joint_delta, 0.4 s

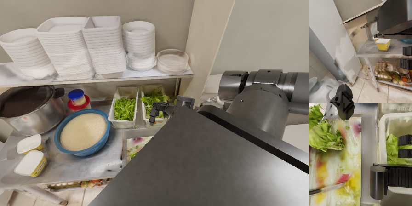R joints -112 74 -104 112 137 56 87, 387 -483 139, 3 58 -82, -28 79 55, 117, tips -60 -31 151, -98 -163 147, -75 -184 143, -5 -90 64. L joints -89 -73 -125 74 -69 -108 4, 437 390 193, 80 33 -50, 32 -94 -11, 129, tips -62 47 147, -94 191 126, -74 219 119, -11 105 32. Torso joints 353. Base. Head -48 48. Camera 36 -44 893, 43 -53 -73, -77 -64 1

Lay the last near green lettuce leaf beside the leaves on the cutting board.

R531525480480484515492503t500500500i500501500m500501500r500500500 Li500501500 B500500500 E501499
